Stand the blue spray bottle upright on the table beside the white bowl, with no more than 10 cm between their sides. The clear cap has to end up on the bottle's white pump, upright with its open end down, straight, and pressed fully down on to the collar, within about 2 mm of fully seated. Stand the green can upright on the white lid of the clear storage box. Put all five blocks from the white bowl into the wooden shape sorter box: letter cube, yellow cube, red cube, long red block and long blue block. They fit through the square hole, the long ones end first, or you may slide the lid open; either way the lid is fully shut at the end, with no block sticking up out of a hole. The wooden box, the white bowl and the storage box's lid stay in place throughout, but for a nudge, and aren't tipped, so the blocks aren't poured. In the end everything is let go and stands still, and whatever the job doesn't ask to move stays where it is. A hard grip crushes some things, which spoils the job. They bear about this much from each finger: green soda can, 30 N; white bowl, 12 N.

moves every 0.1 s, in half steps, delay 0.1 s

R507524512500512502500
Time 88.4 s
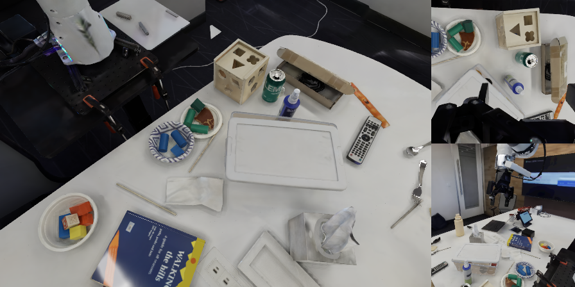C563 R511552367510596525572476565087e399467406

R515550525498522504500
R524592549496542508500
R527622571496556510500
R526644587496566510460
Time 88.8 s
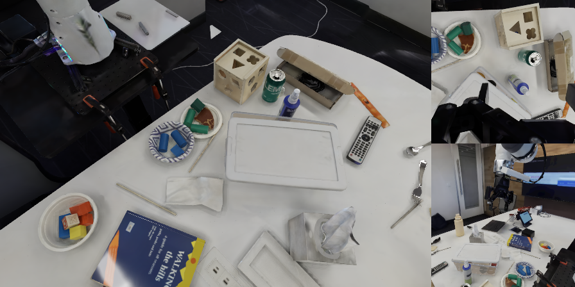C563 R512557369510597523578478559087e399467406

R523654593494572510460
R521656593494576510460
R522656591495576512460
R522656589495576512460
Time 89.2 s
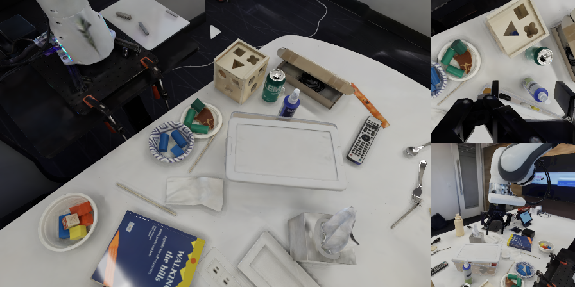C563 R516579382510598516594485531066e405467407

R522656587493576512460
R524656583493574512460
R521612561498554508462
R523608559500552506471
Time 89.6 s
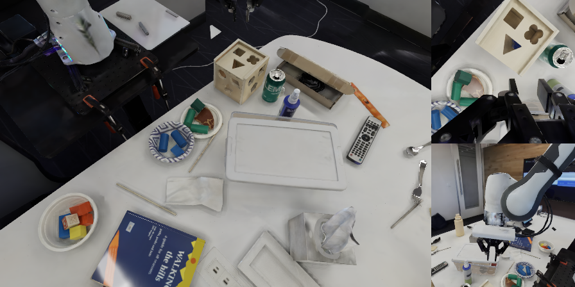C563 R518605397508599507599493491025e419469402

R522576541500540504480
R526588551498546506489
R524570543500536504500
R529596557498548506500
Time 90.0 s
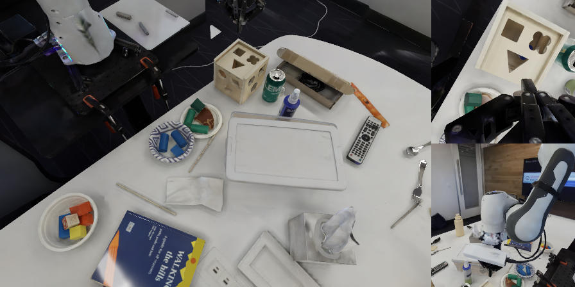C563 R519618404506600504595496470000e432473396

R529612563498554508500
R531628572496560510500
R521616563498552508500
R514598547498542506500
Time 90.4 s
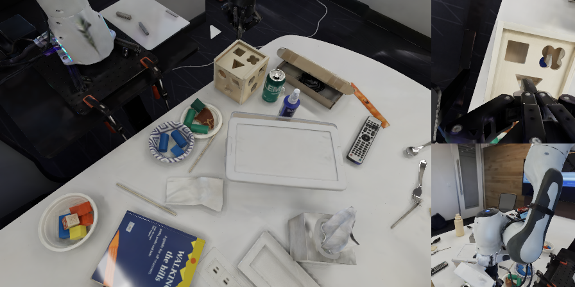C563 R520632414502600501585499447000e445479395

R513560521498526502500
R516530505496516500500e527520519
R518508495496508498500e511508515
R516498495496504496500
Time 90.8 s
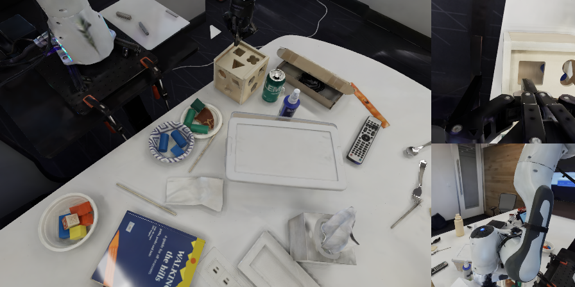C563 R520642419499600501578502437000e455486397

R512498499
R510498498
R508498500
R506498500
